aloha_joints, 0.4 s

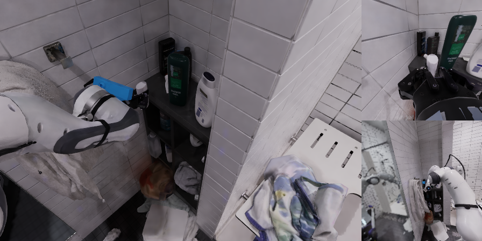R joints 14 37 -16 -91 -148 158 -16, 846 0 216, 94 -21 -27, -22 -98 -1, 31. Camera 241 -296 824, 63 15 -76, 23 -97 0
[0.253, 0.654, -0.274, -1.581, -2.584, 2.756, -0.282, 0.35]

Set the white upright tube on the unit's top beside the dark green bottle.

[0.192, 0.851, -0.291, -1.215, -2.493, 2.925, -0.375, 0.00]
